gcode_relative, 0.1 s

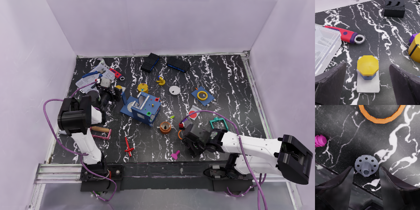R 106 -140 27, 30 23 -93, 61 -79 0, 41. L 442 276 82, 93 -34 -12, -34 -94 -1, 66. Camera -178 29 962, 50 1 -87, -1 -100 -1

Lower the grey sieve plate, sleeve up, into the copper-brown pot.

T1 G91 G1 X-0.1 Y-0.5 Z-0.7 A-0.1 B0.2 C-0.1 S0.0
T2 G91 G1 X0.0 Y0.0 Z0.0 A0.0 B0.0 C0.0 S66.1
